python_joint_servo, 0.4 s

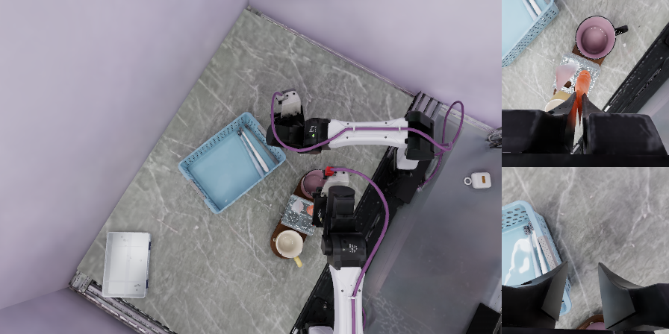R joints 26 106 85 -49 38 60, 397 -203 123, 51 -43 -74, -66 -76 -1, 45. L joints -59 96 102 -65 -2 2, 200 -18 243, 30 -42 -86, -87 -50 -6, 8. Camera 337 130 1233, 8 -15 -99, -86 -50 1
right.servo_j([0.448, 1.847, 1.476, -0.859, 0.658, 1.043])
right.gripper.move(0.045)
left.servo_j([-1.034, 1.681, 1.781, -1.143, -0.040, 0.038])
left.gripper.move(0.008)

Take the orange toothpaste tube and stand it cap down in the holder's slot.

right.servo_j([0.448, 1.847, 1.475, -0.857, 0.658, 1.043])
right.gripper.move(0.046)
left.servo_j([-1.044, 1.662, 1.706, -1.083, -0.052, 0.033])
left.gripper.move(0.000)
